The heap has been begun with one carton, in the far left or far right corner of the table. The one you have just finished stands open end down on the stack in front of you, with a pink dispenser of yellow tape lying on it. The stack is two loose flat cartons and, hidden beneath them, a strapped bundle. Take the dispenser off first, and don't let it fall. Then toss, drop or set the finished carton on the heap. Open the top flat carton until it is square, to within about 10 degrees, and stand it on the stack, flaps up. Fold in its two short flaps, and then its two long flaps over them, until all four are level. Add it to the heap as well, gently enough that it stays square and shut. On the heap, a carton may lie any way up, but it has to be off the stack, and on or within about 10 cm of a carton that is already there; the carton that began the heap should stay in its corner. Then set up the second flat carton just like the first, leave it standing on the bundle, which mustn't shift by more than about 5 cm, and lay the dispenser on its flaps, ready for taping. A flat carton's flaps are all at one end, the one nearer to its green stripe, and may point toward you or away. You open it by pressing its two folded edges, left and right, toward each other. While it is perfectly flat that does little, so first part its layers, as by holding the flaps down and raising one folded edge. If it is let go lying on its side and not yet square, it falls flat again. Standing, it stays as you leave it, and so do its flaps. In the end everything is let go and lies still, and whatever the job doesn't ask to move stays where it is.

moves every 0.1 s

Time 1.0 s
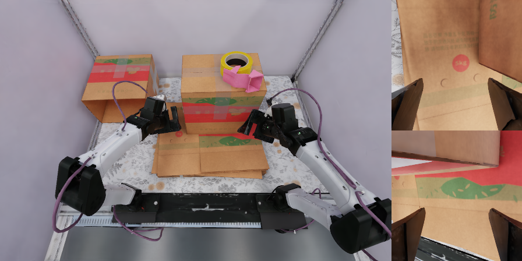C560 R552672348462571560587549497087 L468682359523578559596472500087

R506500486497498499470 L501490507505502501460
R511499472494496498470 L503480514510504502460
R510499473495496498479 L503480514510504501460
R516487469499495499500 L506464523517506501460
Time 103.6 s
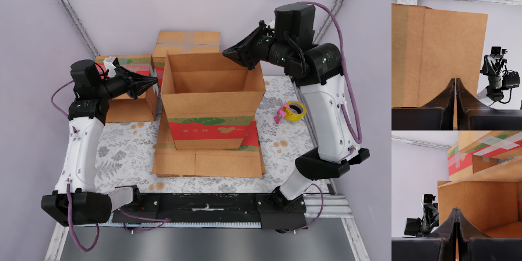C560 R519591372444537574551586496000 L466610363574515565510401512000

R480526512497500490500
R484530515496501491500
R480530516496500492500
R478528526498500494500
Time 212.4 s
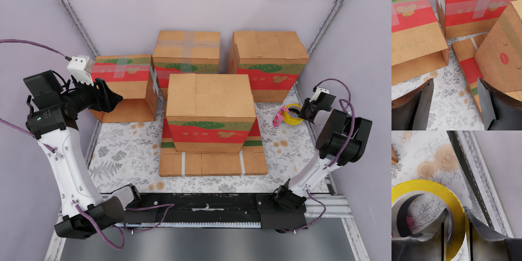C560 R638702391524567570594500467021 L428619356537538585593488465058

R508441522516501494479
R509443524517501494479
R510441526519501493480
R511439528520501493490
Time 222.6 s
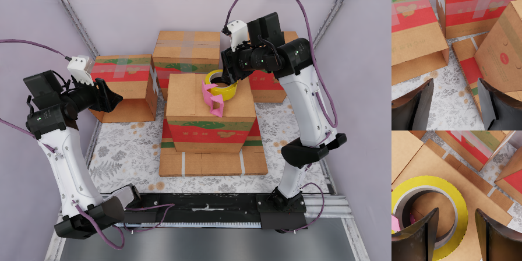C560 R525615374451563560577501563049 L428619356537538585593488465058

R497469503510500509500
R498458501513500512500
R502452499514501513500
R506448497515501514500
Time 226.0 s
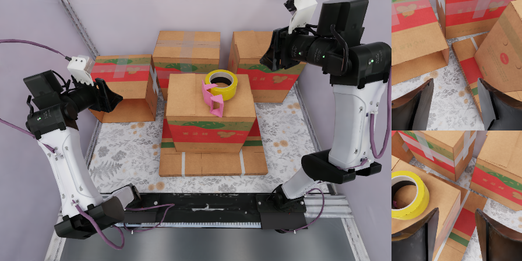C560 R553594370458545579588501547049 L428619356537538585593488465058

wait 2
R501498500
R501497500
R501497500
R500497500
R500497500
R500497500
R500497500
R500497500
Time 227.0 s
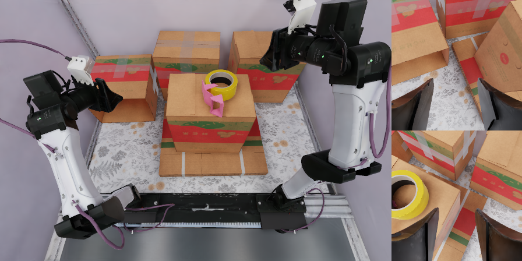C560 R553594370458545579588501547049 L428619356537538585593488465058

hold
hold
R500502501
R500503501
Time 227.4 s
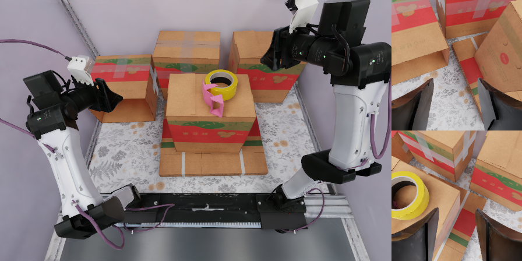C560 R553593370458544579588500547049 L428619356537538585593488465058

R500503501
R500503501
R500503501
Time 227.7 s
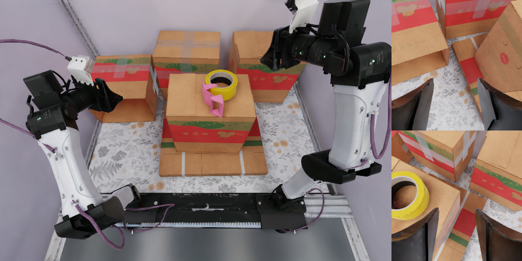C560 R553593370458544579588500547049 L428619356537538585593488465058

done
